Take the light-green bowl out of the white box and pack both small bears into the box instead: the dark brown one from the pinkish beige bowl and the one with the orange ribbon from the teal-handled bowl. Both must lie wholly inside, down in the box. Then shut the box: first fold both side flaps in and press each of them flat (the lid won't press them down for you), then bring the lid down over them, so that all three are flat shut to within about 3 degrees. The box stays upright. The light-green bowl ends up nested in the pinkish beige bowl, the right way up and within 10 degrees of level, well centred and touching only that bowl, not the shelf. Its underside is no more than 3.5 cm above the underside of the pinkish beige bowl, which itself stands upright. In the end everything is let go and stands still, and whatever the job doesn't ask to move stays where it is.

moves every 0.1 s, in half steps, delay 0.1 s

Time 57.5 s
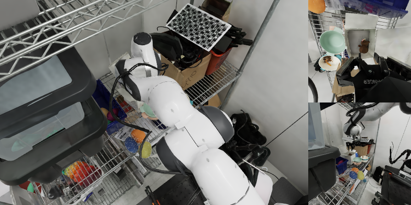C558 R482730430493597522432479571054e525640305

R608492436477514497500
R578498448482510499500
R574502454484510498500
R578502457483512501500
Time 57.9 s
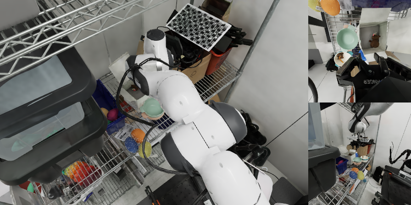C558 R496729423495599514438486577054e528630303

R588504457481514501500
R571500468484512502500
R571506473487510501500
R572512475488508498500
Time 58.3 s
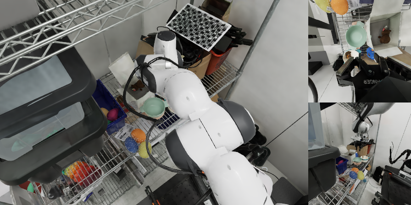C558 R507731417497600507444492582054e531626302

R580520474488508496500
R563516480490506497500
R567520485490506497500
R572524486490506497500
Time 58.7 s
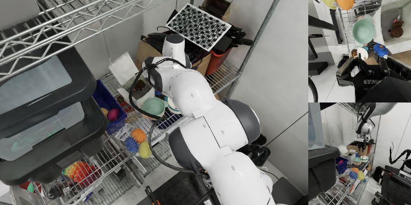C558 R517735414499600503447497585054e532624301

R581530486490506496500
R566522492492504497500
R557532496494502496500
R546540502495502498500
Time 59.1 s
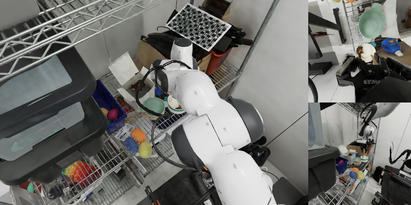C558 R528740409501600497451503587054e534624303

R543546504497502497500
R535542512
R523542519
R513540525
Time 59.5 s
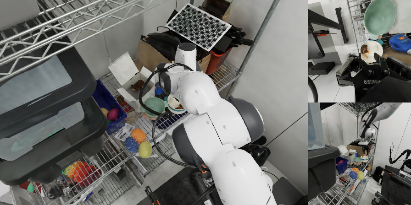C558 R533746406503600494453506588054e535625304

R504536526
R503532527
R503528529
R503526529
